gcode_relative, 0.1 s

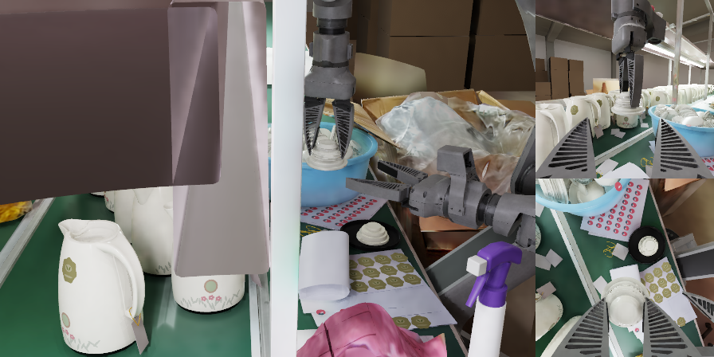R 388 -56 252, 0 0 -100, -93 36 0, 57. L 319 23 227, 74 -67 0, -67 -74 0, 107. Camera 577 1222 714, -5 -92 -38, -100 5 0

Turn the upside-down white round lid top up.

T1 G91 G1 X-0.1 Y0.7 Z-0.1 A0.0 B0.0 C0.0 S30.3
T2 G91 G1 X0.0 Y0.0 Z0.0 A0.0 B0.0 C0.0 S108.2
